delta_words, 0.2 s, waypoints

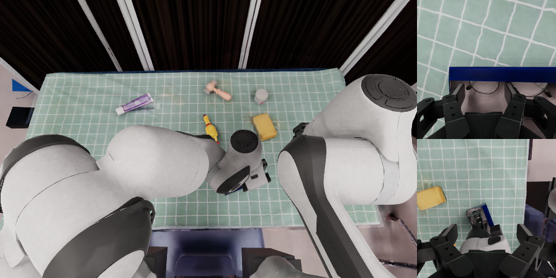R 234 576 165, -1 100 0, 1 0 -100, 85. L 154 840 184, 19 98 -5, -93 17 -33, 57. Camera 880, 0 93 37, 100 0 0

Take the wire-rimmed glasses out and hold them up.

L right 1 down 7 away 1 tipaway 0 open 1
